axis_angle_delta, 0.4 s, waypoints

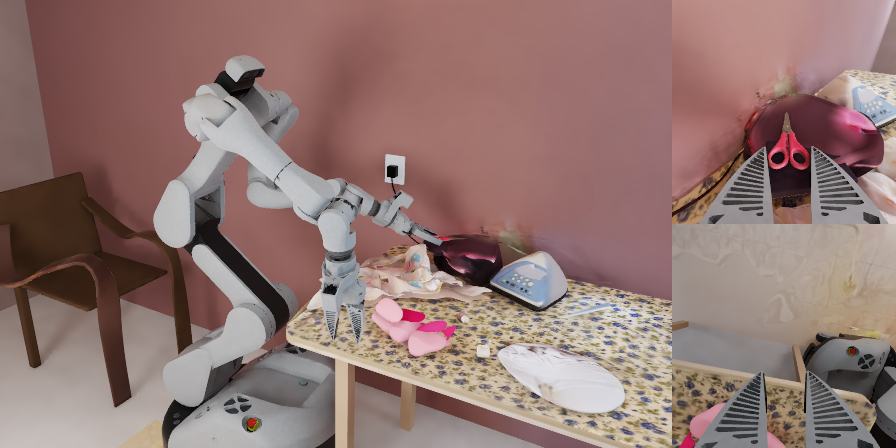R 524 -359 120, -2 19 -98, -99 -13 0, 53. L 521 380 118, 74 47 -47, 54 -84 0, 55. Base. Camera 1073 -1539 887, -41 84 -34, 90 44 0

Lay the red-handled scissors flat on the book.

right position: -0.1 -0.1 -0.3; rotation: -0.30 0.31 0.90 1.1; gripper: 5.2
left position: 0.1 -0.2 0.0; rotation: 0.02 -0.35 -0.93 0.2; gripper: 5.0
base: 0.0 0.0 0.0
